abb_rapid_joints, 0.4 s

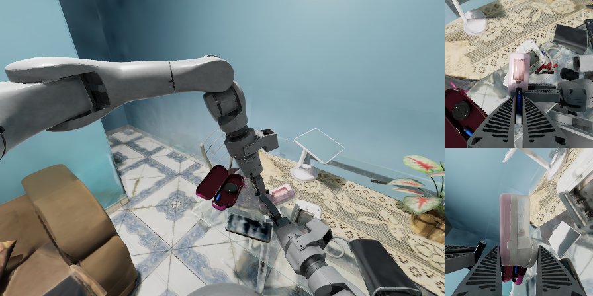R joints -40 -67 -107 -135 110 73 -2, 335 -144 100, 95 22 -21, -10 -42 -90, 74. L joints -23 23 87 -97 -92 71 -2, 330 -111 182, 9 -37 -92, -96 -27 1, 12. Base. Camera -119 24 604, 87 -1 -50, -1 -100 1
T_ROB_R: MoveAbsJ [-39.9,-67.3,-107.4,-134.5,109.7,73.4,-1.5], vmax, fine, tool0;
T_ROB_R: g_MoveTo 74.1;
T_ROB_L: MoveAbsJ [-23.0,23.4,87.1,-96.9,-91.7,71.3,-2.4], vmax, fine, tool0;
T_ROB_L: g_MoveTo 11.9;
Set_base [0.0,0.0,0.0];

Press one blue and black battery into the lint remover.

T_ROB_R: g_MoveTo 39.8;
T_ROB_L: MoveAbsJ [-28.4,22.2,93.2,-96.9,-92.9,66.8,-5.5], vmax, fine, tool0;
T_ROB_L: g_MoveTo 0.0;
Set_base [-0.1,0.0,0.0];
